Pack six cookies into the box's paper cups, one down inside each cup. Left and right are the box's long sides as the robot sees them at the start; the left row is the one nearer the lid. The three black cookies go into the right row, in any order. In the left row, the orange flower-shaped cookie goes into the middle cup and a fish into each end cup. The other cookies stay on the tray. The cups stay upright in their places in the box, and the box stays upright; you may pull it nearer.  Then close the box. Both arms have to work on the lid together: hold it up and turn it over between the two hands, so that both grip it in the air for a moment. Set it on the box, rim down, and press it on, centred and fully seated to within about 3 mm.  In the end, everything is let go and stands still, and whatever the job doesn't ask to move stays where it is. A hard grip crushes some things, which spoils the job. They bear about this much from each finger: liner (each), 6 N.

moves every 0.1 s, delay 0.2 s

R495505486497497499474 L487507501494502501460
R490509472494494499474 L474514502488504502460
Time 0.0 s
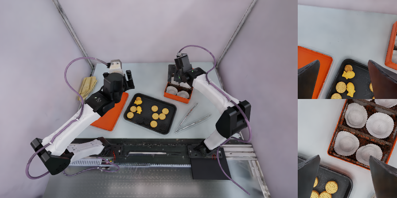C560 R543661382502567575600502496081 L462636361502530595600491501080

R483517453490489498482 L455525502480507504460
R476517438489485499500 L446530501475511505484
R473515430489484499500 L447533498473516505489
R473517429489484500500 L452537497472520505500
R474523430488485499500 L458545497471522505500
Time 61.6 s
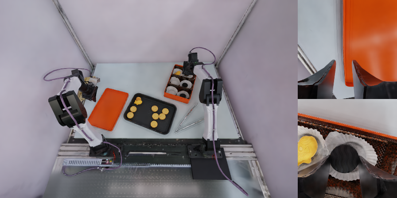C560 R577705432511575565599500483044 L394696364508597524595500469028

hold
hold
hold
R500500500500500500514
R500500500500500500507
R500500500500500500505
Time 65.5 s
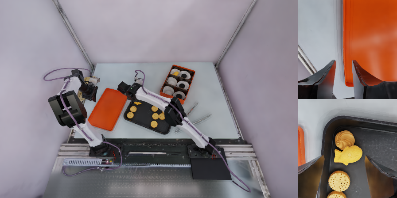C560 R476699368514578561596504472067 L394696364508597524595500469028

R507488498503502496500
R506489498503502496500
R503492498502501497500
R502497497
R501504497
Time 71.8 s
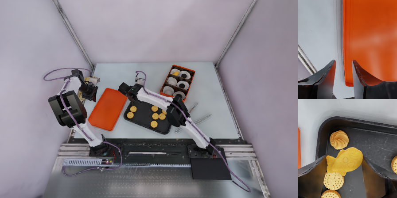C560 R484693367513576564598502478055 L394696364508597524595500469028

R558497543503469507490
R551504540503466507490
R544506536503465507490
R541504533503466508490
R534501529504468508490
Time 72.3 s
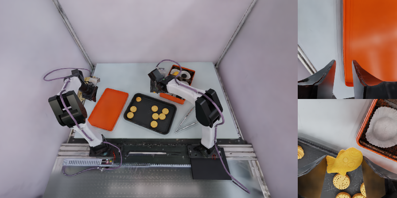C560 R517688380494578562600506501055 L394696364508597524595500469028

R528501525504471507490
R518503517504475506490
R511504512503478505490
R501505506503483504490
R495505504502488503490
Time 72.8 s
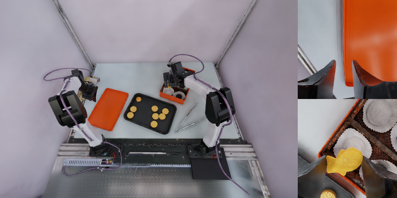C560 R534687389475577559596512525055 L394696364508597524595500469028

R492505503502491503490
R492506503502494503490
R492506503502495503490
R493506503502496503490
R495506503501497502490
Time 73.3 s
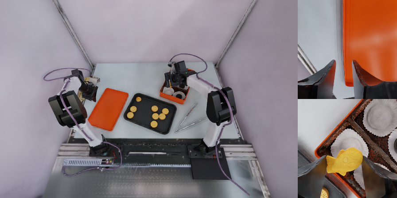C560 R535687390470576558594513533055 L394696364508597524595500469028

R497506502
R498505502
R500506501
R501507500
R501508499
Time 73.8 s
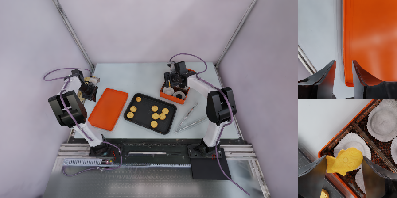C560 R533687391466574559592514536055 L394696364508597524595500469028

R502508499
R502506499
R501503499
hold
hold
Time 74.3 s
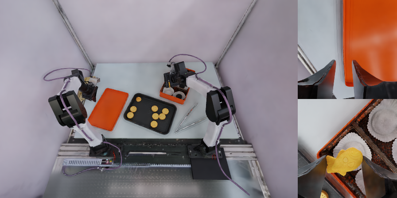C560 R533689391466575558592514536055 L394696364508597524595500469028

hold
R503510499
R505520499
R505526500
R504525502
R500514505
R498509506504499501490
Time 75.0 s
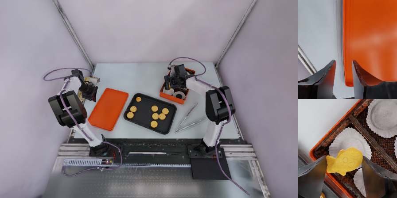C560 R535696389468577555593514534055 L394696364508597524595500469028

R497506507504499501490
R498508506504499501490
R498507504
R499506503
R498505504
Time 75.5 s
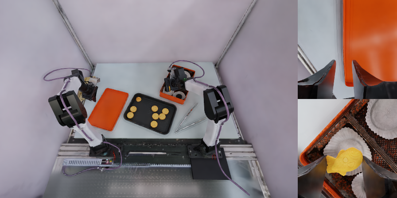C560 R535701389468576557593514535055 L394696364508597524595500469028

R498505504
R499508504
R499508503
R499505503
R499501503
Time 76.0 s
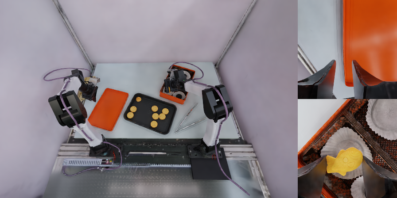C560 R535704390467575557593514535055 L394696364508597524595500469028

R498498503
R498498503
R499498502
R499498502
R499499502
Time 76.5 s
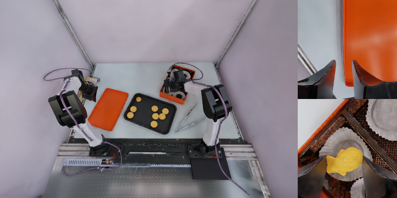C560 R535705390467575557593514535055 L394696364508597524595500469028

hold
hold
hold
hold
hold
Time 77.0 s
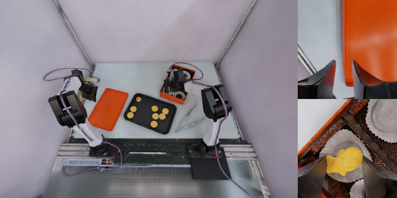C560 R535704390467574558593514535055 L394696364508597524595500469028

R500500499499500500514
R500500500499500500507
R500500500500500500505
hold
hold
hold
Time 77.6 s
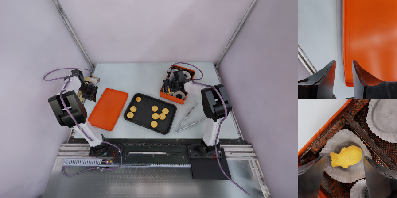C560 R534704390467574558592514536062 L394696364508597524595500469028

hold
R500488500
R500477500
R497457498499499499484
R493435499500498499484
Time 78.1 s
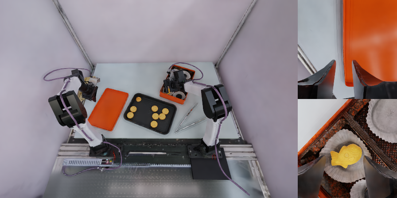C560 R535705390467575557592514535062 L394696364508597524595500469028

R468435495501496497489
R446445486500493495500
R427470475497491492500
R419492468494491490500
R424512470492494489500
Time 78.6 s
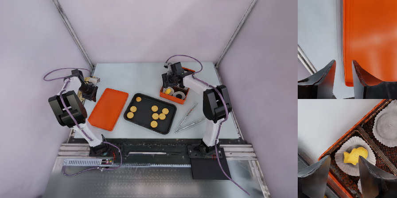C560 R522687390464575555590511543046 L394696364508597524595500469028

R433522472491497487500
R439520475493499488500
R440513478495499489500
R448507480497499491500
R456506482497500492500
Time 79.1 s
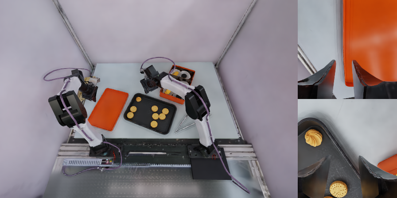C560 R490695381466583544584505555046 L394696364508597524595500469028

R471506484497501492500
R479505487498502492500
R491501490498503494500
R499498491499503495500
R503496492499503496500
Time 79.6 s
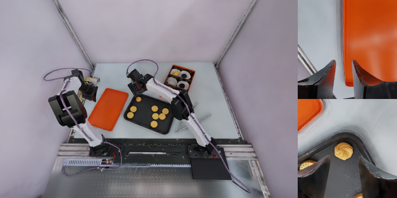C560 R474698378468586541581502558046 L394696364508597524595500469028

R503493495500503497500
R501492496501503498500
R500492497502503499500
R499494497501503499500
R498495496
